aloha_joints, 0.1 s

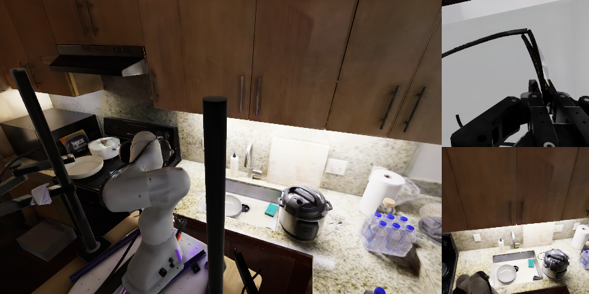R joints 48 82 6 -91 -33 170 -4, 268 453 79, -3 0 -100, -100 5 3, 11. Camera -332 -444 1182, 77 43 -48, 49 -87 0
[0.836, 1.427, 0.109, -1.582, -0.582, 2.970, -0.066, 0.12]

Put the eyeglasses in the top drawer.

[0.847, 1.483, 0.087, -1.527, -0.580, 2.981, -0.058, 0.01]
